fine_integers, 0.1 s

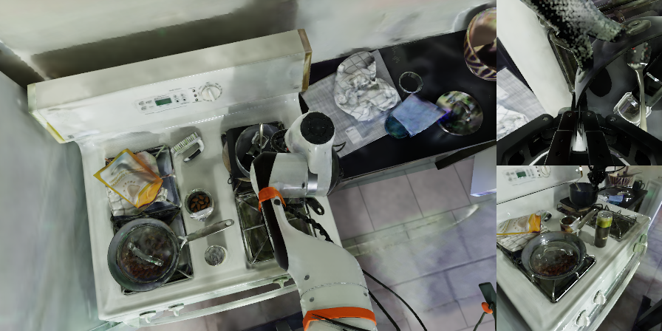R 712 -145 117, 18 -1 -98, 34 94 5, 4. Camera 458 55 1062, 26 -7 -96, -28 -96 0
71243,-14504,11745,5179,29178,359,390

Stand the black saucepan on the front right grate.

71305,-14692,13334,5196,29123,208,2
